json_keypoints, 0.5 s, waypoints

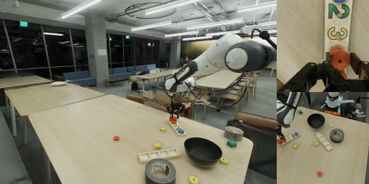R 641 -267 67, 0 0 -100, 61 79 0, 36. Camera 189 554 508, 69 -68 -26, -71 -71 -1
{"arm": {"points": [641.6, -267.5, 186.7, 623.7, -289.1, 66.7, 658.3, -244.8, 66.8]}}

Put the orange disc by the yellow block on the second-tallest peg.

{"arm": {"points": [648.3, -272.7, 173.5, 639.2, -290.5, 53.5, 663.6, -259.0, 53.6]}}
